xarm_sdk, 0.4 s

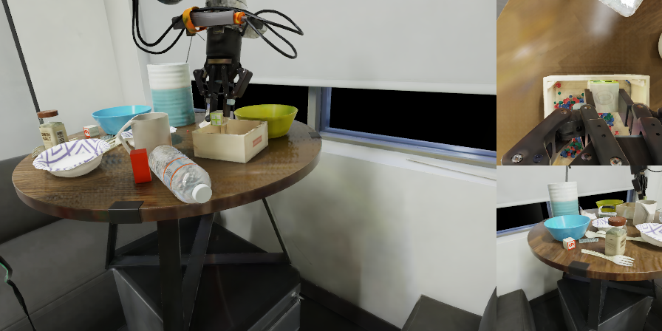R 580 -152 106, -28 -6 -96, -19 98 0, 29. Camera 93 -595 238, 74 56 -37, 59 -81 -5
arm.set_servo_cartesian([579.8, -152.5, 106.3, -179.9, -16.8, -169.3])
arm.set_gripper_position(278)

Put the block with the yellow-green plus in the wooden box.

arm.set_servo_cartesian([593.3, -150.4, 112.1, -179.9, -15.9, -169.2])
arm.set_gripper_position(2)
